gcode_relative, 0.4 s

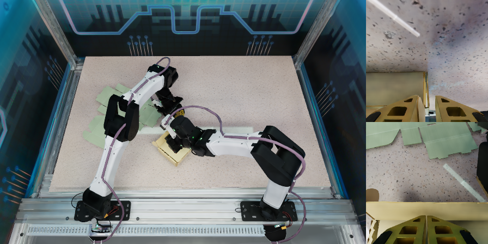R 274 64 69, 46 54 -71, 76 -65 1, 0. L 366 30 48, -34 -41 -85, 75 -66 2, 16. Camera -167 7 946, 50 0 -86, 0 -100 0

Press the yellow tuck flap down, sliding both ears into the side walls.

T2 G91 G1 X0.0 Y-0.7 Z-0.1 A0.0 B0.1 C-0.1 S15.6
